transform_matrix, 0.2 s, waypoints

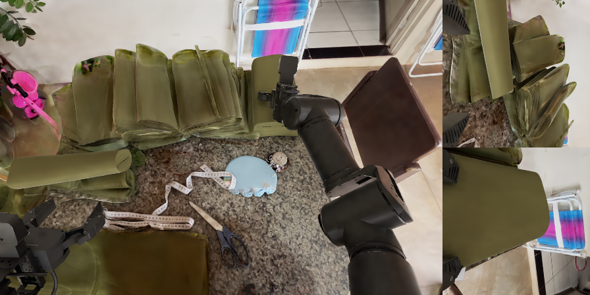R 754 -339 50, 70 -14 -70, -19 -98 1, 87. L 384 241 142, 83 -10 -55, -13 -99 -2, 108. Camera 159 -82 754, 49 -5 -87, -8 -100 1
right matrix: 0.686 -0.194 0.701 0.754 -0.131 -0.981 -0.143 -0.339 0.715 0.006 -0.699 0.050; gripper: 0.087
left matrix: 0.542 -0.133 0.830 0.384 -0.088 -0.991 -0.101 0.241 0.836 -0.018 -0.549 0.142; gripper: 0.108

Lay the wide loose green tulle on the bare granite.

right matrix: 0.685 -0.192 0.703 0.754 -0.130 -0.981 -0.141 -0.338 0.717 0.005 -0.697 0.051; gripper: 0.047
